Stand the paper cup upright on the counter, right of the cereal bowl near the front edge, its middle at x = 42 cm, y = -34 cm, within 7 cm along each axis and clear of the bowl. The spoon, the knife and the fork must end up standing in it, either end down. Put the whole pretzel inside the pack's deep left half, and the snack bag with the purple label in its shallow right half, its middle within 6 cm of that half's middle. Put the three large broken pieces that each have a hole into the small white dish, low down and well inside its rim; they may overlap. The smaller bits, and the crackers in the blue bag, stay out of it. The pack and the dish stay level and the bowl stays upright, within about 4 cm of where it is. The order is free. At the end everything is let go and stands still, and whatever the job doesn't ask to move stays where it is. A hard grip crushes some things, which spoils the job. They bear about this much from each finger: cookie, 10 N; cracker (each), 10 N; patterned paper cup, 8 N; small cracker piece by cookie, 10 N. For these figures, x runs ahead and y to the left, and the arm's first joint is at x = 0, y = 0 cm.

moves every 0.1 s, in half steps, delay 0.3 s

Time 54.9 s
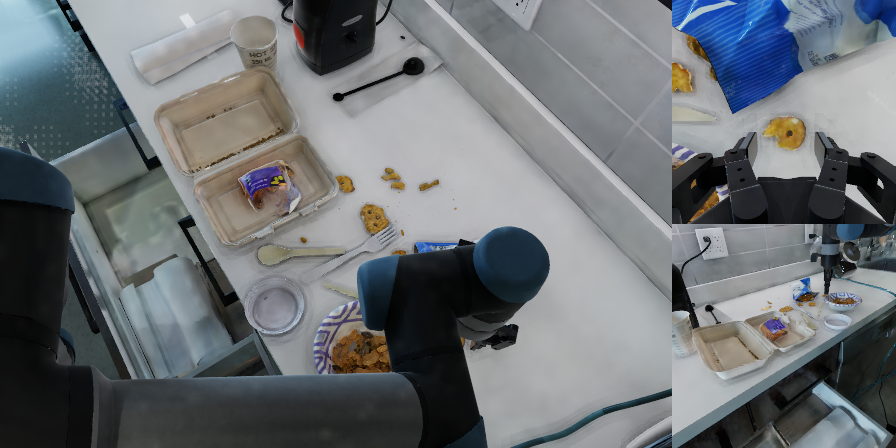C562 R548696302500600500595500467052

R500502502500502500500
R499502504
R499504504500504500500
R499506504
R499508504
R499508504
R500508502
R500510502
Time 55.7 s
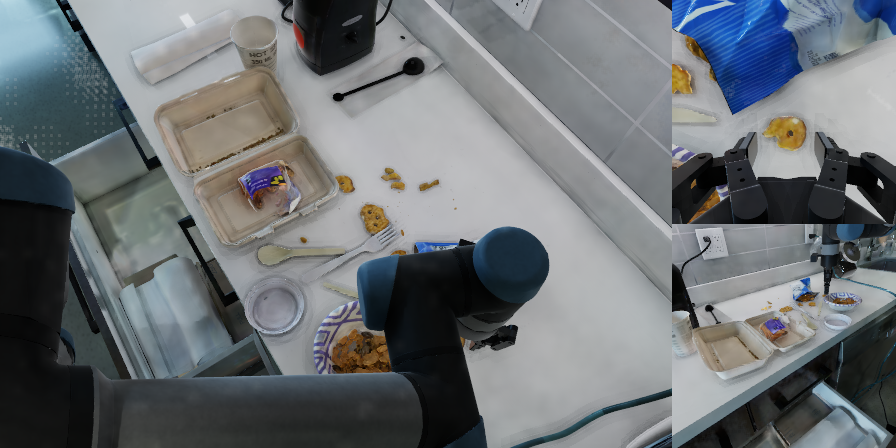C562 R547696302500600500594500466052

R500508502
R500508502
R500508502
R500508502
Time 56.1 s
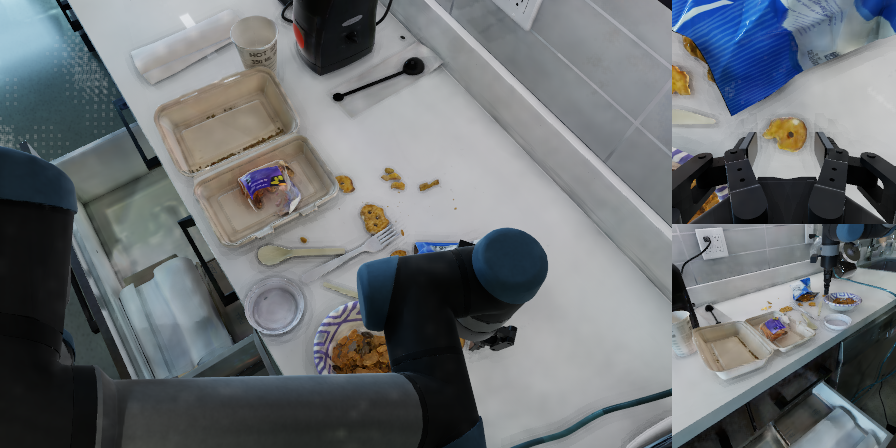C562 R547697303500600500594500466052

R500510502
R500510502
R500508502
R500508502
